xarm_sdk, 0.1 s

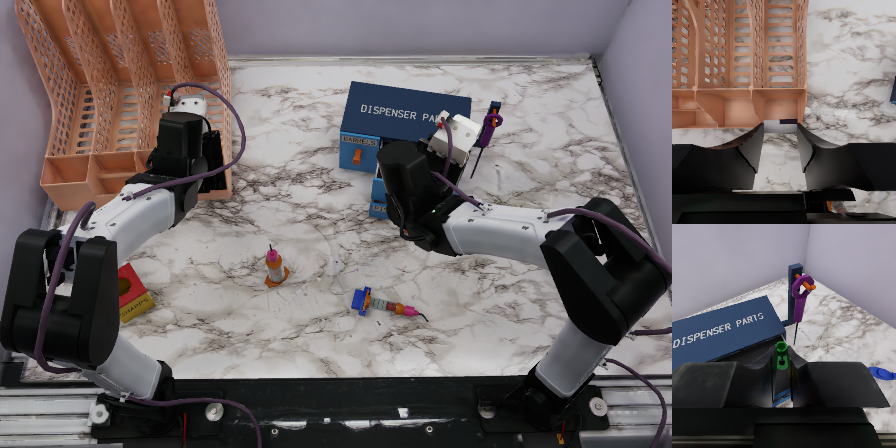R 388 -181 147, 82 -56 -15, -57 -82 -1, 17. L 405 261 94, 79 6 -61, 8 -100 0, 50. Camera -178 32 917, 50 -1 -87, -2 -100 1
right.set_servo_cartesian([388.5, -181.4, 146.7, -177.4, -81.2, -37.0])
right.set_gripper_position(155)
left.set_servo_cartesian([405.5, 260.8, 93.8, 179.9, -52.3, 4.5])
left.set_gripper_position(465)

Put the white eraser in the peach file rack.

right.set_servo_cartesian([389.5, -180.3, 136.2, -178.2, -81.2, -36.2])
right.set_gripper_position(0)
left.set_gripper_position(82)
